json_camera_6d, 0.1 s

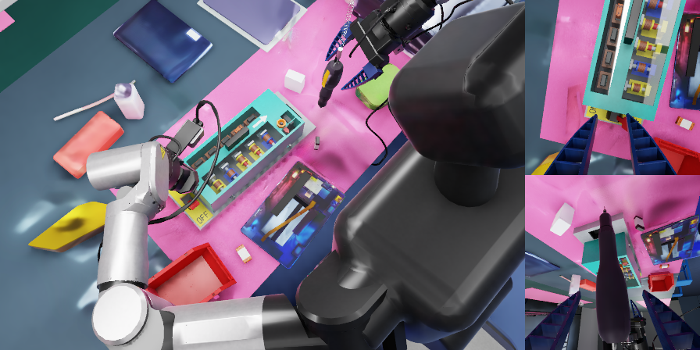R 172 -238 1061, -59 49 64, 39 87 -30, 79. L -171 -5 1039, 19 3 98, 85 49 -18, 36. Camera 1150, 0 -33 -94
{"right": {"position": [0.172, -0.238, 1.061], "rotation": [0.705, -0.071, 0.706, 0.390, 0.870, -0.302], "gripper": 0.079}, "left": {"position": [-0.171, -0.005, 1.039], "rotation": [0.492, -0.868, -0.063, 0.851, 0.495, -0.178], "gripper": 0.036}}

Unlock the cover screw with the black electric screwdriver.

{"right": {"position": [0.168, -0.235, 1.065], "rotation": [0.705, -0.064, 0.706, 0.387, 0.870, -0.307], "gripper": 0.080}, "left": {"position": [-0.171, -0.005, 1.039], "rotation": [0.492, -0.868, -0.063, 0.851, 0.495, -0.178], "gripper": 0.036}}
